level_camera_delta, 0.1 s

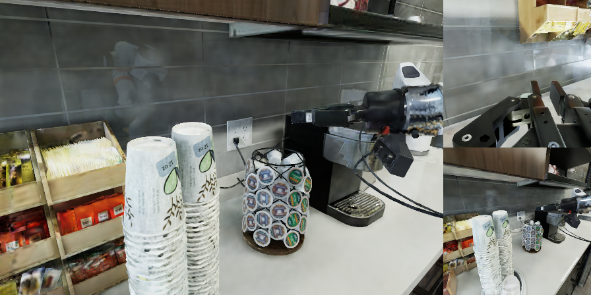R 149 103 498, -94 12 33, -34 -7 -94, 19. Camera 528, 0 31 95, 100 1 0

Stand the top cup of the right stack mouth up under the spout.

R442494431508486512501
